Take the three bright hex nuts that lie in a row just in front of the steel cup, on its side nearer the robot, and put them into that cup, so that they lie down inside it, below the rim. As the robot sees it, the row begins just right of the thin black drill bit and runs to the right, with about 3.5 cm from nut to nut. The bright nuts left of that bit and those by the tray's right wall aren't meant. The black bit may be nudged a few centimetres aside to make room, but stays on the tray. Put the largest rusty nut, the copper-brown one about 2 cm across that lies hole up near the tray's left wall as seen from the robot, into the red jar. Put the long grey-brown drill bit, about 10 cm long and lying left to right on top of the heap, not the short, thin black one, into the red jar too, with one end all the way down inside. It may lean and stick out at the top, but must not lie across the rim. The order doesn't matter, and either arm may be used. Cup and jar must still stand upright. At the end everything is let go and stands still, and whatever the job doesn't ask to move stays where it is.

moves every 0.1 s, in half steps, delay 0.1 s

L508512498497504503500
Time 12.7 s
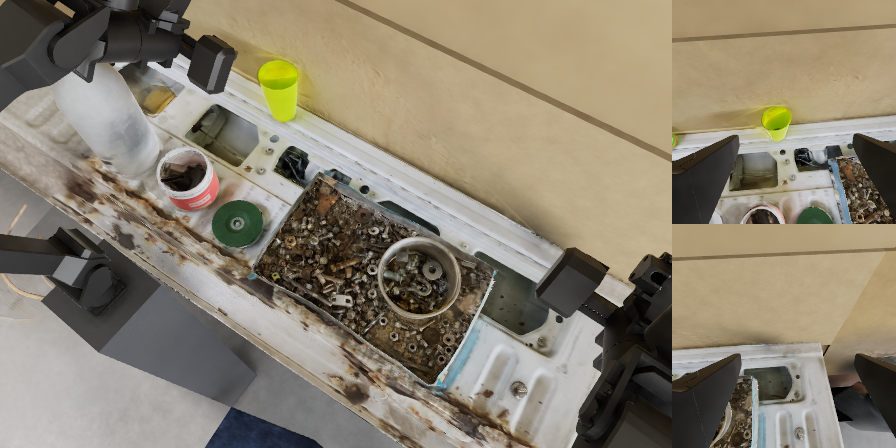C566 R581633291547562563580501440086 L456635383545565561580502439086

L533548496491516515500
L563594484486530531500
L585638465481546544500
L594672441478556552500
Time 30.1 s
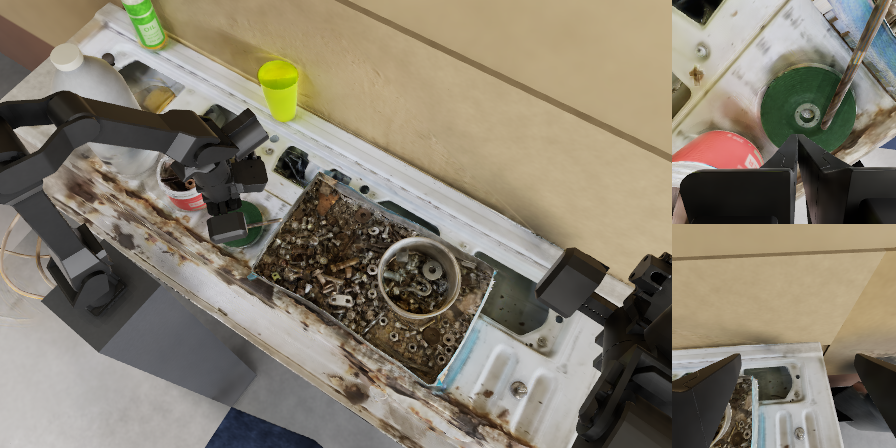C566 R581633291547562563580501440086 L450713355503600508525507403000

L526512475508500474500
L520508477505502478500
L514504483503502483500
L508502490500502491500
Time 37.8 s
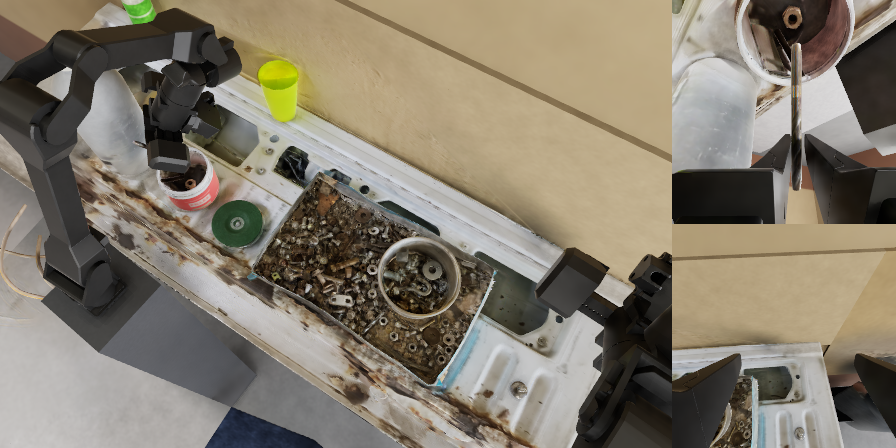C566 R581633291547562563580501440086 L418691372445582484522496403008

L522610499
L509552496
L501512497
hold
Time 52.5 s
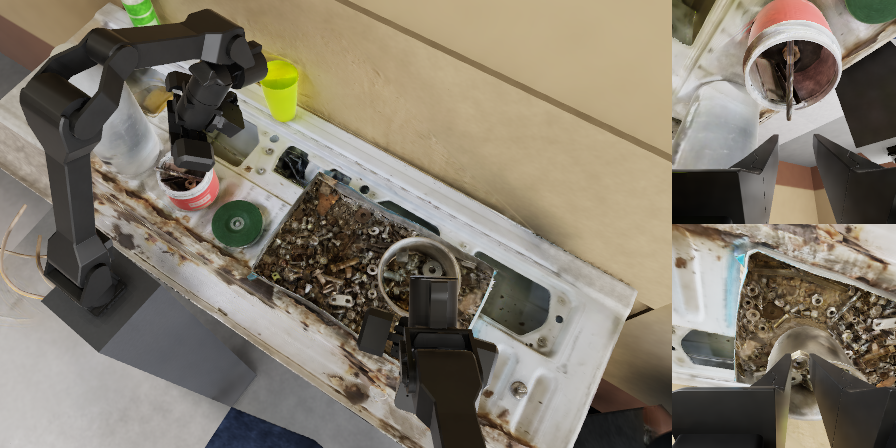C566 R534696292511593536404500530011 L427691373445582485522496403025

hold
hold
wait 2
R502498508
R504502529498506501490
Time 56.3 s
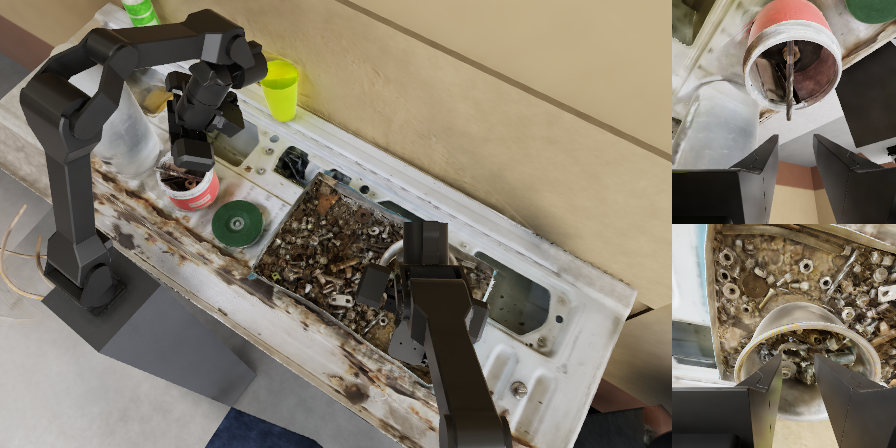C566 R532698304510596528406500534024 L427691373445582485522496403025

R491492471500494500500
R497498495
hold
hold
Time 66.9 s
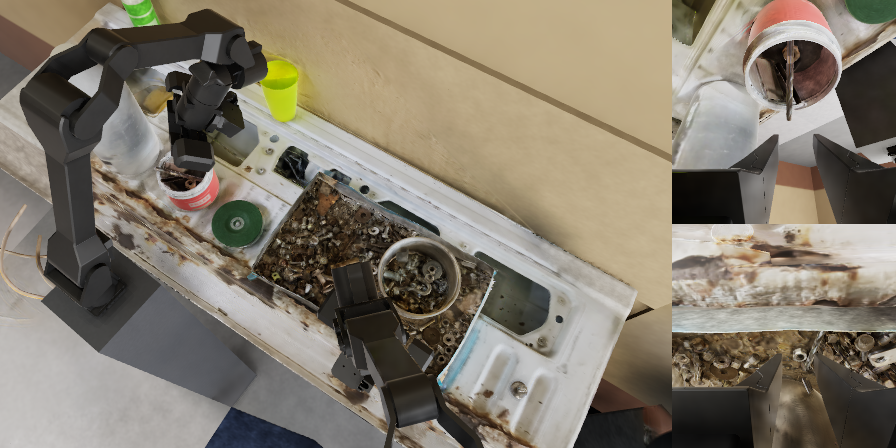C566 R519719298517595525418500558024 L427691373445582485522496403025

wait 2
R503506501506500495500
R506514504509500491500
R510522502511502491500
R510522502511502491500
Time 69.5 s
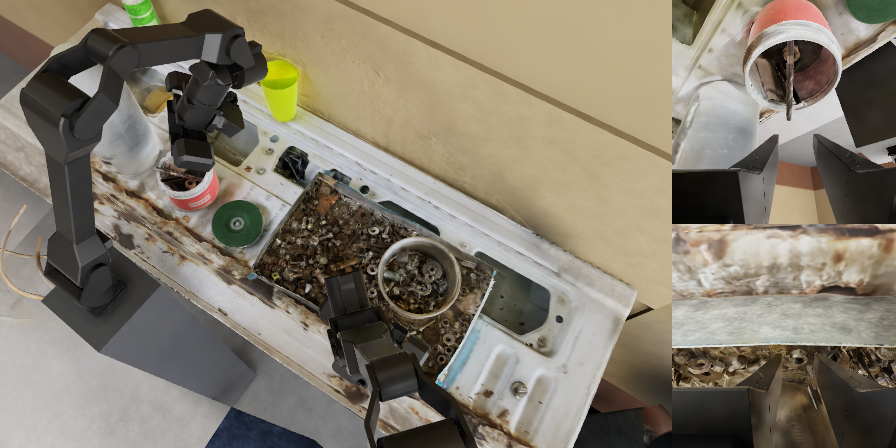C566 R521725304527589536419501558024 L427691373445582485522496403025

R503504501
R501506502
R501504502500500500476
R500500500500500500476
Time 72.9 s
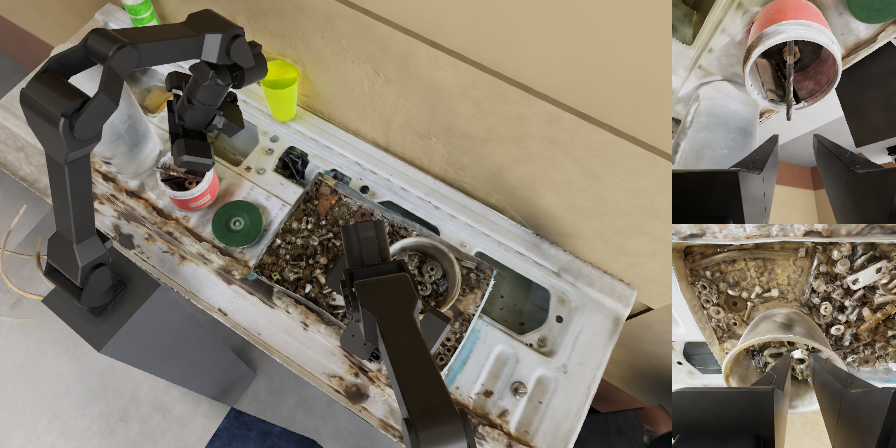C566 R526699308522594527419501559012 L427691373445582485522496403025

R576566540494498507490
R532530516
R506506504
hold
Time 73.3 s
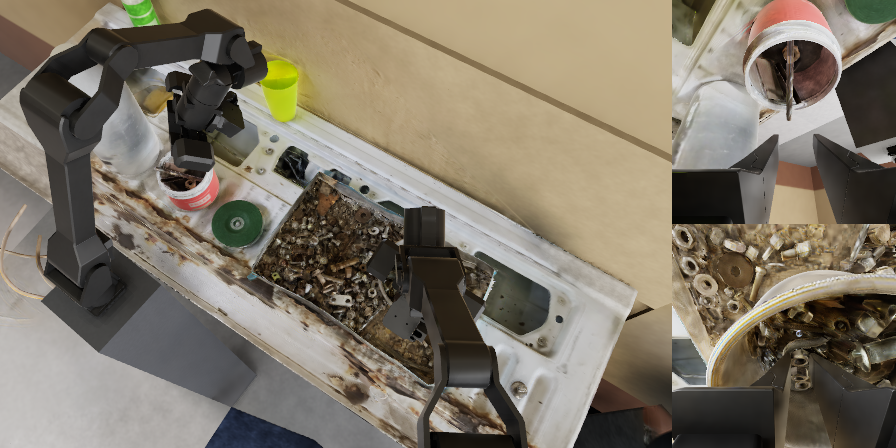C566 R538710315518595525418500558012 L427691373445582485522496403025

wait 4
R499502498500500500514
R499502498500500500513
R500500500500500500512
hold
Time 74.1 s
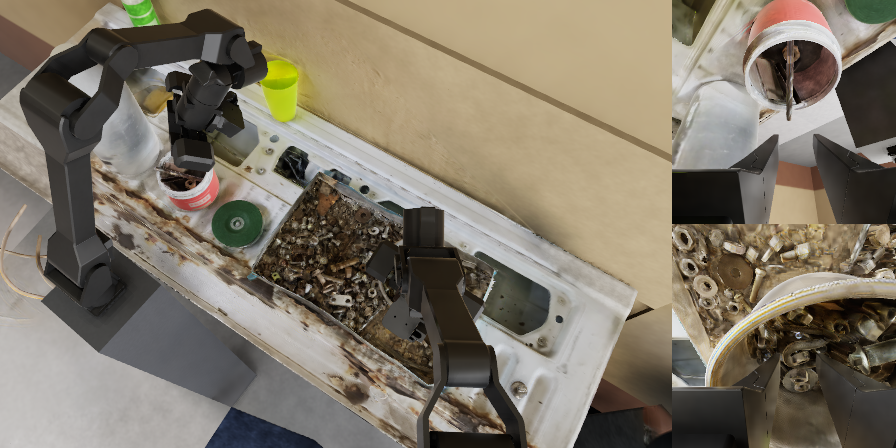C566 R538710315518595525418500558026 L427691373445582485522496403025

hold
hold
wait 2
R498490496
R497480493
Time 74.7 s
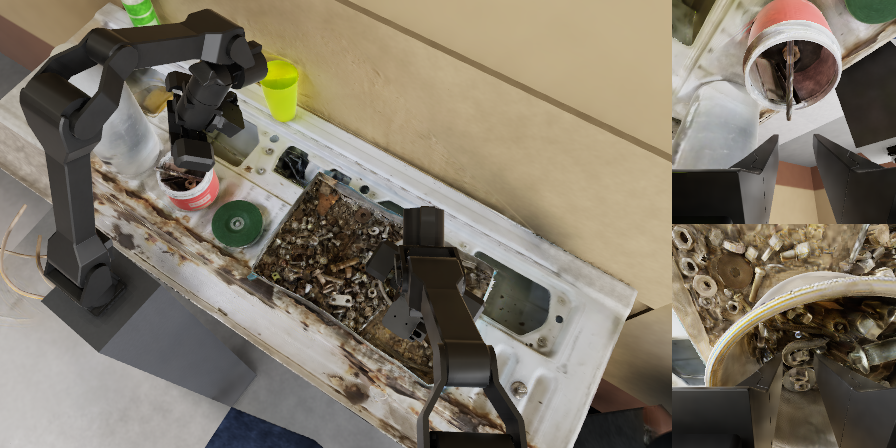C566 R538710315518595525418500558024 L427691373445582485522496403025

R496472491
R495472494
R495472494
R495472494
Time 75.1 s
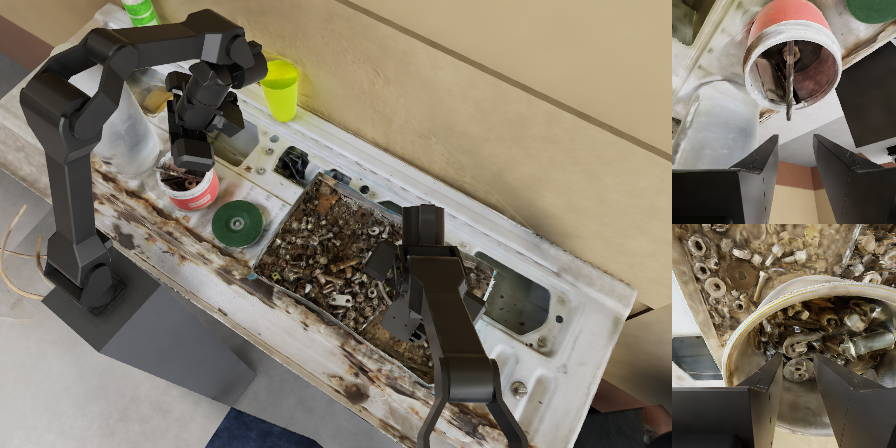C566 R537705313517595524418500558024 L427691373445582485522496403025

R495470494
R495470494
R495472494
R495472494
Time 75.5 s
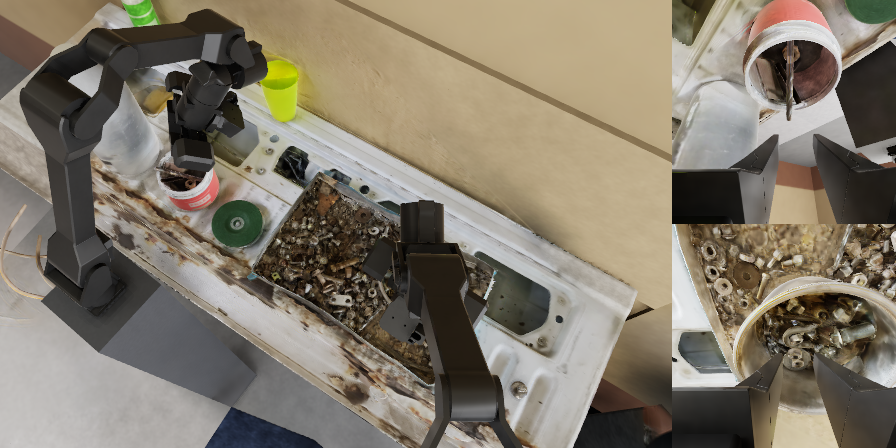C566 R536700312517595524418500557024 L427691373445582485522496403025

R494472492
R494472492501502497500
R496474491
R497472493
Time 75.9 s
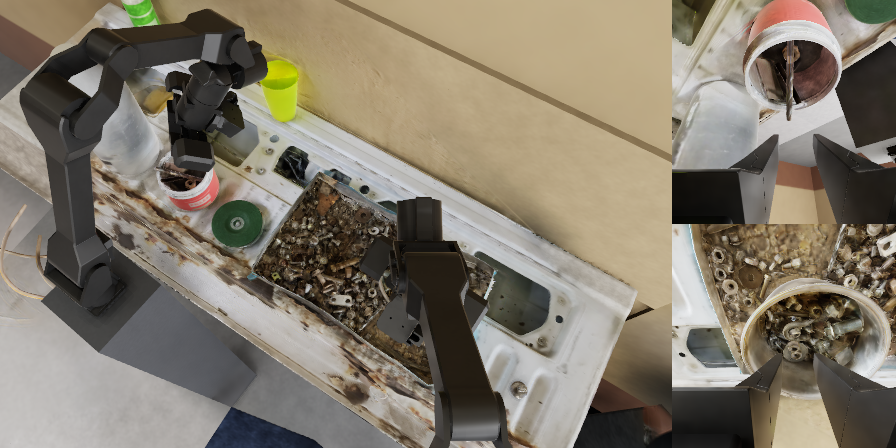C566 R535694310518595525419501558024 L427691373445582485522496403025

R498482496
R499494498
R500500500
hold
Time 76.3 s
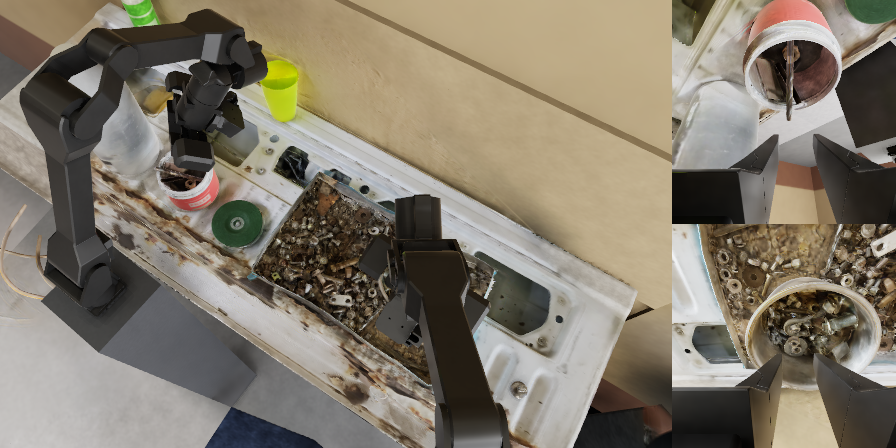C566 R535692310519595525419501558024 L427691373445582485522496403025

hold
hold
hold
hold
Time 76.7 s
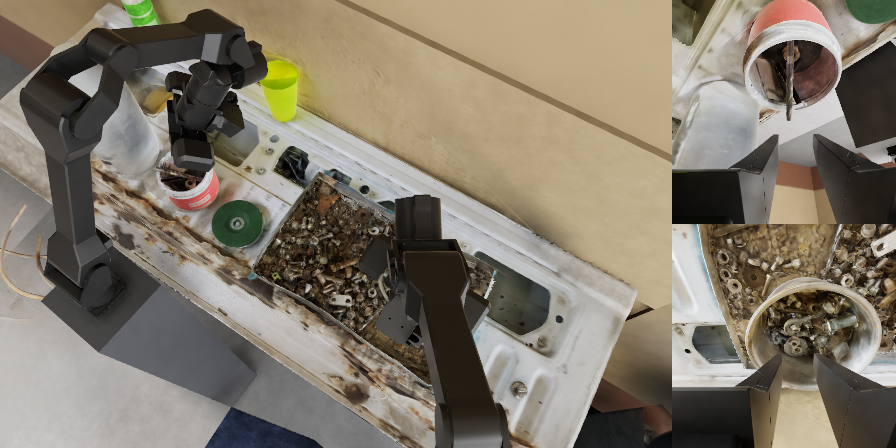C566 R535692310519595525419501558024 L427691373445582485522496403025

hold
hold
hold
hold
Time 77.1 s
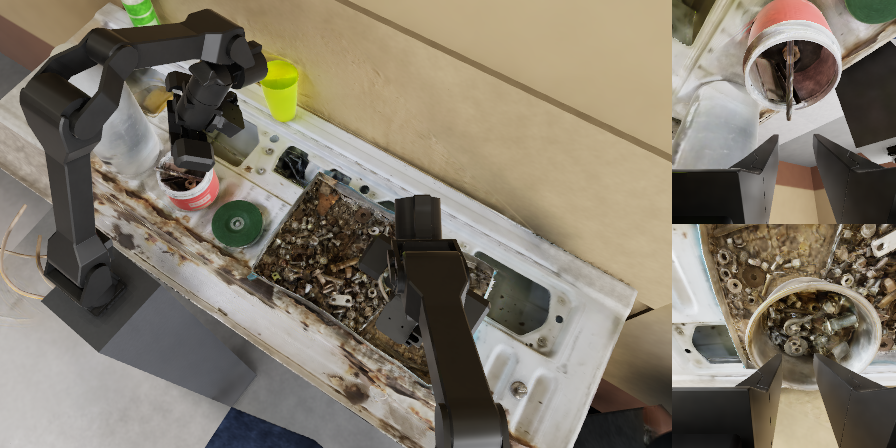C566 R535692310519595525419501558024 L427691373445582485522496403025

hold
hold
hold
hold
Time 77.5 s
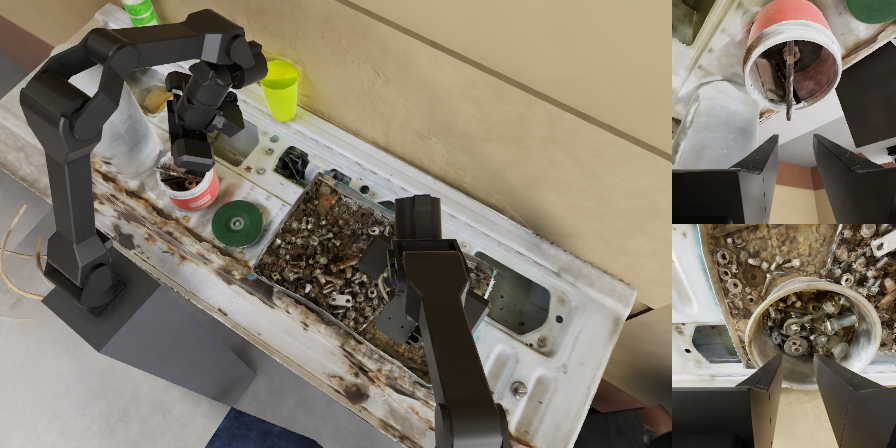C566 R535692310519595525419501558024 L427691373445582485522496403025

done
